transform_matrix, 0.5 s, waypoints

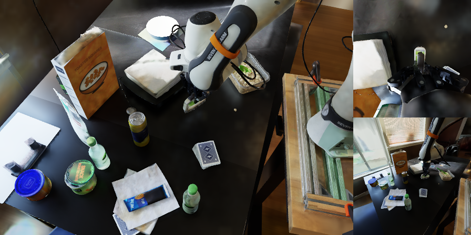R 457 -79 84, 1 -1 -100, -79 61 -1, 20. Camera 416 534 856, 10 -55 -83, -99 -17 0
matrix: -0.614 -0.789 0.008 0.457 -0.789 0.614 -0.010 -0.079 0.003 -0.013 -1.000 0.084; gripper: 0.020

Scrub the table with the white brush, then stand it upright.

matrix: -0.696 -0.718 -0.003 0.499 -0.718 0.696 -0.001 -0.066 0.003 0.001 -1.000 0.063; gripper: 0.000
